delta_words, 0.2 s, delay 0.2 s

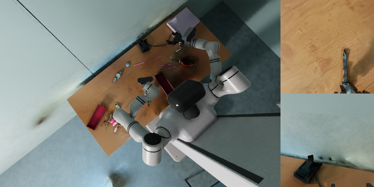R 221 1083 579, -65 58 49, 59 -3 81, 64. L 55 1188 165, 0 100 0, 99 0 13, 16. Camera 1213, 0 99 16, 100 0 0

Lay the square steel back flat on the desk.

L left 40 up 1 away 27 tipaway 0 close 7
